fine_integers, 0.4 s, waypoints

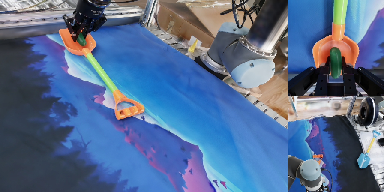R 425 -297 43, -3 -33 -94, 100 -8 -1, 25. Camera 837 286 430, -66 -44 -62, -70 66 27
42511,-29666,4345,21186,19668,-3728,2520

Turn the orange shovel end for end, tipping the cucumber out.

43207,-24878,8421,21429,19288,-3799,5399
